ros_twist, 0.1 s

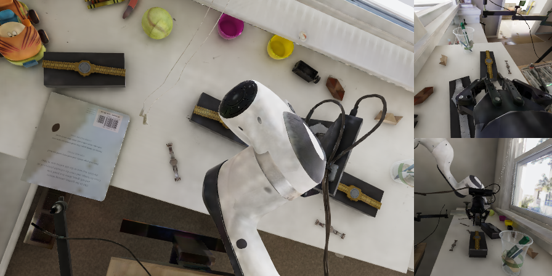R 433 -113 70, -20 -81 -55, -97 24 0, 29. Camera 388 282 709, 11 -19 -98, 19 -96 21

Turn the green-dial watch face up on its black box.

twist: {linear: {x: 0.000, y: 0.000, z: 0.000}, angular: {x: 0.00, y: 0.00, z: 0.00}}
gripper: {position: 0.028}
